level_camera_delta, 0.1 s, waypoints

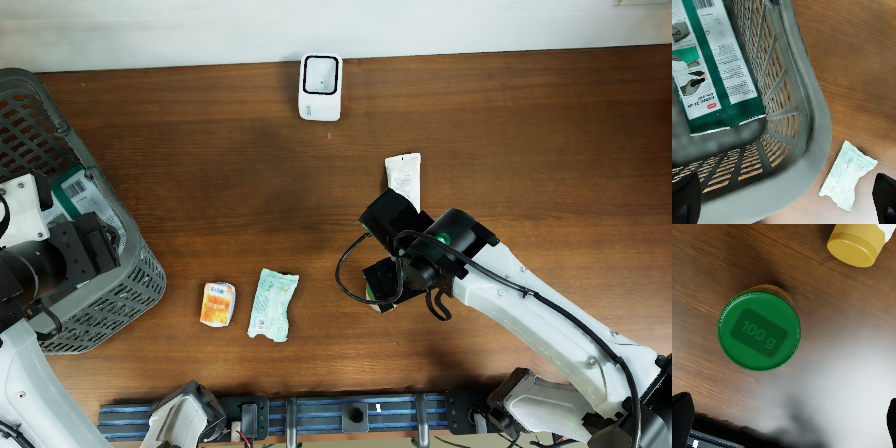R 96 740 185, -4 99 12, 90 -2 44, 93. L -328 554 177, -6 86 50, 94 -13 33, 87. Camera 906, -2 94 35, 100 2 0

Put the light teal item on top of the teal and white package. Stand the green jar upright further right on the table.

R476531492484501494499 L569504487499525512495
